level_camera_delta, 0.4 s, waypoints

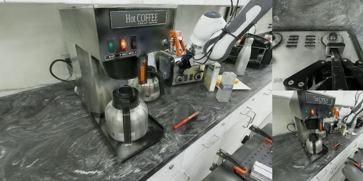R 271 321 812, -13 89 43, -96 0 -28, 0. Camera 428, -1 48 88, 100 2 0

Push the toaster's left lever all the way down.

R516446481499500500540
